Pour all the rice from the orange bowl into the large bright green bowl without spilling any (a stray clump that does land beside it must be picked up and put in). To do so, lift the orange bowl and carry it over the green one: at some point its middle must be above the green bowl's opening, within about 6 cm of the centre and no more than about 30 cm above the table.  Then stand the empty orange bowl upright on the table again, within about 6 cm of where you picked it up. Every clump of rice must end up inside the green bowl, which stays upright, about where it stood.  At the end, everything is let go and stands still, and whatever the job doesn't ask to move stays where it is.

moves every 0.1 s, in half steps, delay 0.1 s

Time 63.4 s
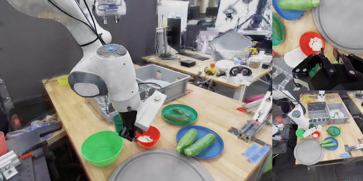C526 R496605365513596523448527419034e420455330

R501496503
hold
R498500495
R497502496
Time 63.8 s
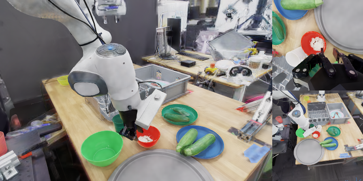C526 R496605366514596524449528418034e420455330

R496502498
R496502500
R496500500
hold
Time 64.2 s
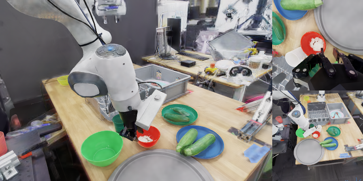C526 R496605366514596524450528418034e421456329

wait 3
R503526506
R510556512
R510568515
R514578521e576558489
R521580525e579564488
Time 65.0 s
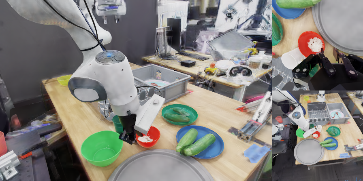C526 R496610366515596523450527418034e424459329

R522562523
R521544516504504502500
R520524513504504502500
R518510509504504502500
